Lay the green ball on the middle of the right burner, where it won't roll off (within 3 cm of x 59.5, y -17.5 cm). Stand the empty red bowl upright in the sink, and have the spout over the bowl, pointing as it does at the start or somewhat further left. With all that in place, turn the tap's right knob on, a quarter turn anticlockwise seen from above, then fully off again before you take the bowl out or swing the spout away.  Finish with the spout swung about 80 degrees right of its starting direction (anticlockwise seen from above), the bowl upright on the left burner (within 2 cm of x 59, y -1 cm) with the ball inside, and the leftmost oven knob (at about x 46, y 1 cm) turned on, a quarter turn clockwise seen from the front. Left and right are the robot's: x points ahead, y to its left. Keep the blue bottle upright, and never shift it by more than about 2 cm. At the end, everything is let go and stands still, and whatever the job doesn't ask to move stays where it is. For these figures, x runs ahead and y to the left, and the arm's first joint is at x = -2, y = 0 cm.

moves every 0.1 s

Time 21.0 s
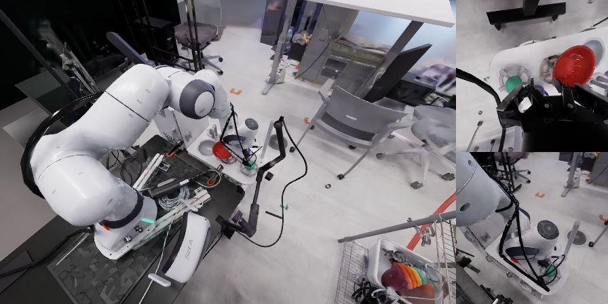C556 R518731402486598513430481569050e469576356

R485499502503511501481
R490498501503511501490
R492499502503511500500
R493499502503510500500
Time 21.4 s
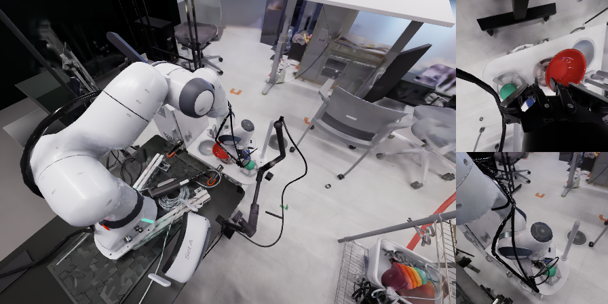C556 R512731403483597516437477574035e469574356

R495500501503508499500
R497500501502508499500
R499500500502507499500
R500500500502507499500
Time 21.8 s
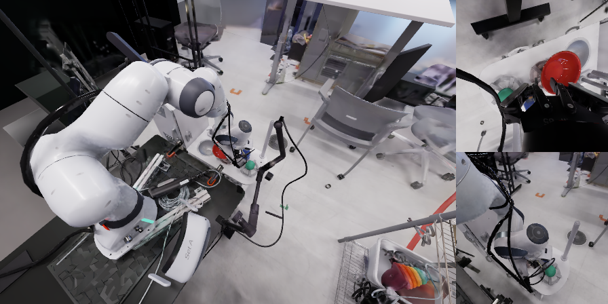C556 R508731404482597518441475576035e469572355

R500501500502507499500
R502501499502506498500
R505501498501505497500
R507501497501504497500
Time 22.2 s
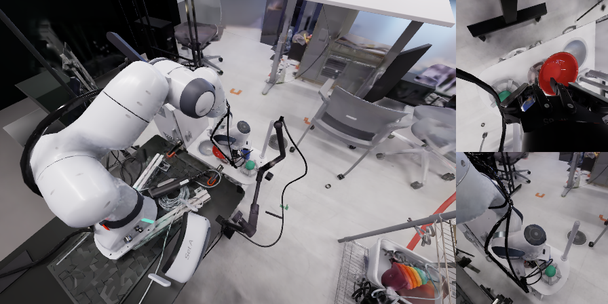C556 R506731404482596520443473578035e469572355

R509501497501504497500
R509501497501503497500
R510501497501503497500
R508501498
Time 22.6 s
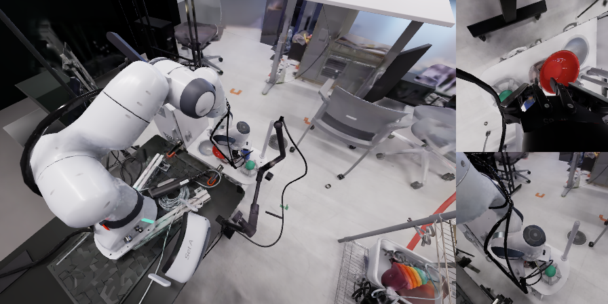C556 R507731404484596521445474579035e469572355

R505502499
R502502500
hold
hold
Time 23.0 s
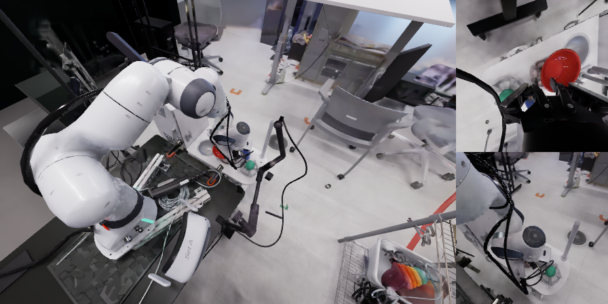C556 R508730404485597521445474579035e470572354

hold
hold
hold
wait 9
R500513504
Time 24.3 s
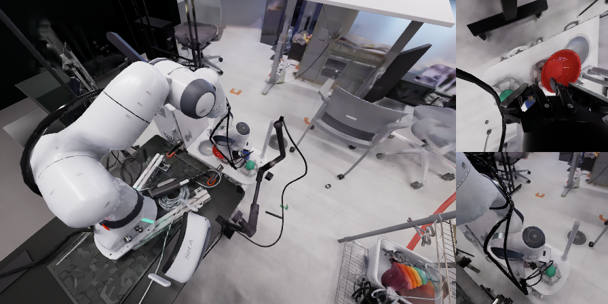C556 R508731403485597521445474579035e470572355

R498524506
R498525506
R499527506
R500526506
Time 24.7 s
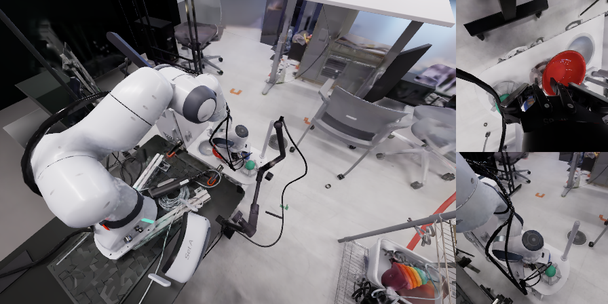C556 R507737404485597521445474579035e470578355

R502519506
R502516507
R502514507
R502509506
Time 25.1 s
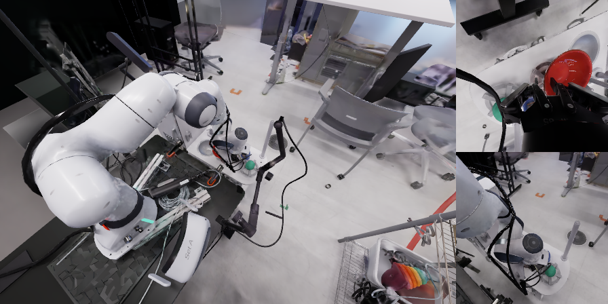C556 R506742405485596522445474579035e470582356

R501506505
R501503504499500500464
R501502503499500500464
R501501503499500500468
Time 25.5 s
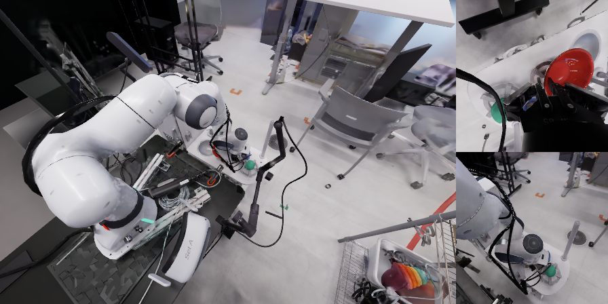C556 R507743406485596522445473579018e470584356

R500501502499500500477
R500501501499500500486
R499501500499500500492
R499502499499500500492
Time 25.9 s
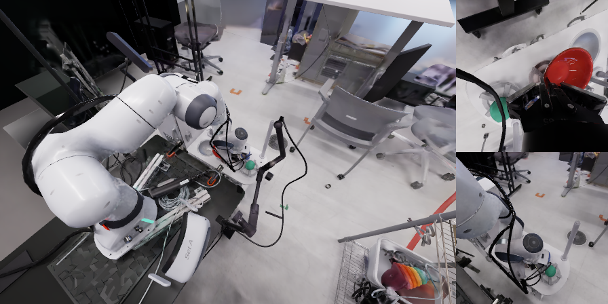C556 R507743406485596522444473579008e470584356

R499502499499500500492
R499502498
R499502498
R499502498
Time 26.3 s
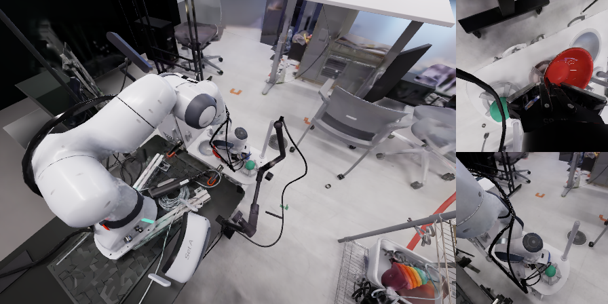C556 R507743406485596522445474579008e469584356

R499502498
R499498498
R499494498
R499488498
R499482498
R499482498
